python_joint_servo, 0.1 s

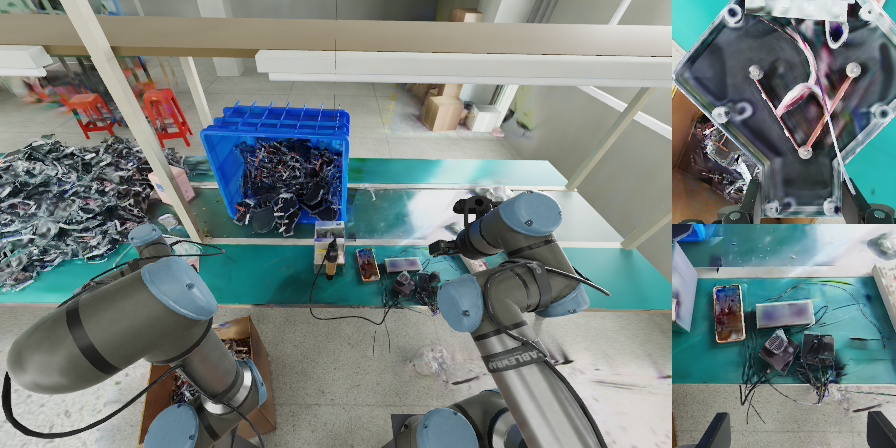R joints -73 -54 -112 -79 84 15, 371 -359 407, 45 0 -89, 2 -100 1, 88. L joints -50 -95 -122 -54 90 -5, 428 495 91, 1 1 -100, 71 -70 1, 55. Camera -78 -48 967, 70 0 -71, 1 -100 1
right.servo_j([-1.266, -0.950, -1.959, -1.374, 1.460, 0.259])
right.gripper.move(0.088)
left.servo_j([-0.868, -1.650, -2.124, -0.950, 1.575, -0.090])
left.gripper.move(0.055)

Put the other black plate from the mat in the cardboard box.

left.servo_j([-0.763, -1.558, -2.237, -0.927, 1.579, 0.175])
left.gripper.move(0.014)
